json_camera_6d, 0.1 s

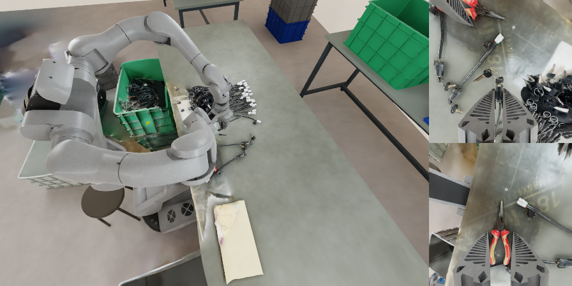R -47 101 1023, -1 51 86, 84 -47 29, 62. L 53 -99 1089, 9 42 90, -71 -61 35, 18. Camera 949, 1 -51 -86
{"right": {"position": [-0.047, 0.101, 1.023], "rotation": [-0.547, -0.721, 0.426, 0.837, -0.466, 0.287], "gripper": 0.062}, "left": {"position": [0.053, -0.099, 1.089], "rotation": [-0.696, 0.675, -0.246, -0.713, -0.608, 0.349], "gripper": 0.018}}

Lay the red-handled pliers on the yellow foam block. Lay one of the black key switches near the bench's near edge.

{"right": {"position": [-0.046, 0.103, 1.023], "rotation": [-0.547, -0.720, 0.428, 0.837, -0.467, 0.285], "gripper": 0.063}, "left": {"position": [0.054, -0.099, 1.088], "rotation": [-0.696, 0.675, -0.246, -0.713, -0.608, 0.349], "gripper": 0.000}}
